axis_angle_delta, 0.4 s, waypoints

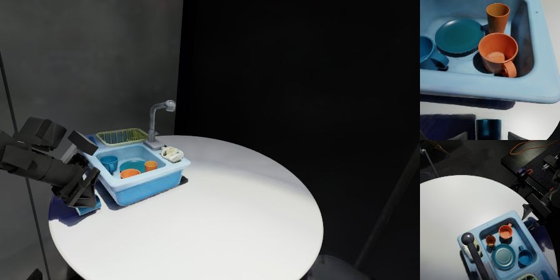R 436 123 39, 75 -9 -66, -14 -99 -2, 54. Camera 193 -361 431, 82 44 -36, 52 -85 13

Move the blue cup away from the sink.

position: 0.6 0.1 -1.9; rotation: -0.40 0.82 0.40 1.7; gripper: 5.4
